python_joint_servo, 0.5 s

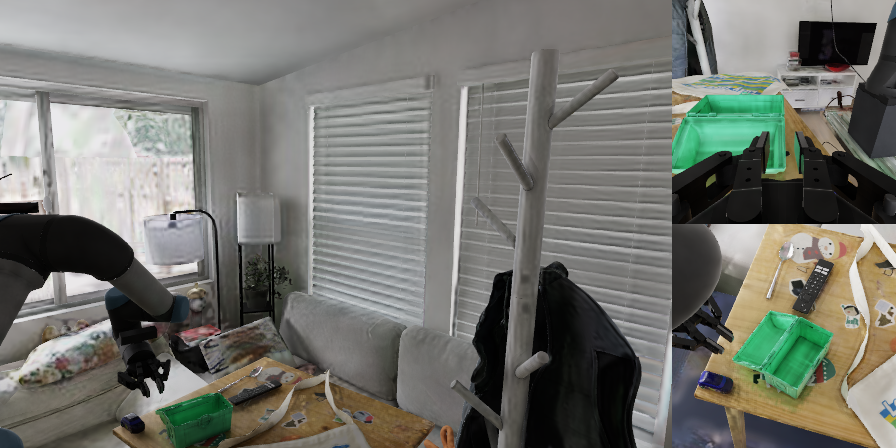R joints -138 -44 82 -55 -129 169, 360 293 75, -13 -97 -23, -99 13 0, 24. Camera -35 -736 632, 70 70 -14, 71 -71 1
arm.servo_j([-2.410, -0.762, 1.425, -0.959, -2.259, 2.951])
arm.gripper.move(0.024)

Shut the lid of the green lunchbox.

arm.servo_j([-2.439, -0.759, 1.521, -1.062, -2.287, 2.940])
